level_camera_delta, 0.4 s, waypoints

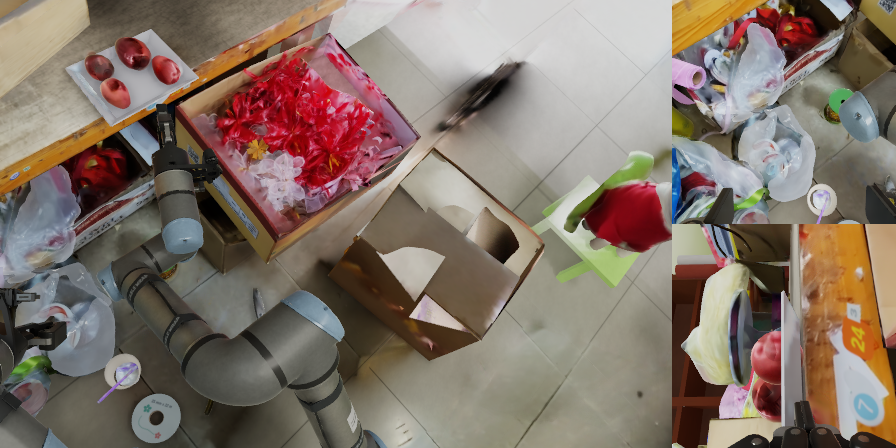R -131 996 681, -26 -1 97, -1 100 0, 1. L -279 923 188, -5 88 48, 99 0 11, 87. Camera 1525, 23 89 40, 97 -25 0

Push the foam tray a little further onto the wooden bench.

R484503521500500500499 L500500500500500500501
